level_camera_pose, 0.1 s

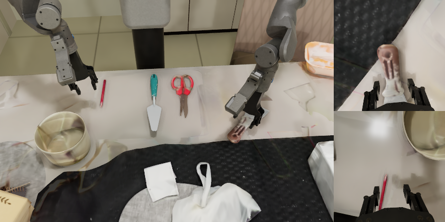R -268 648 623, 17 98 -13, -96 13 -26, 46. L 240 725 549, -12 99 -12, -72 0 69, 55. Camera 771, -1 78 63, 100 1 0
R433662406517598487404513474046 L560681387488599488428500569055

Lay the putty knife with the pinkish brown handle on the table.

R429663404508599487404504473046
